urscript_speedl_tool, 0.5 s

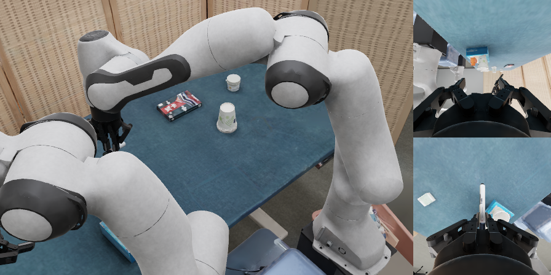R -269 864 820, -2 99 -13, 98 0 -18, 15. L -436 881 562, 75 42 51, -57 0 82, 85. Camera 1088, -1 71 70, 100 1 0

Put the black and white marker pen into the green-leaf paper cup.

speedl(in_tool([-0.116, 0.091, -0.031, -0.09, -0.53, -0.23]), a=5) # right
rq_move(254) # right
speedl(in_tool([0.000, 0.000, 0.000, 0.00, 0.00, 0.00]), a=5) # left
rq_move(0) # left
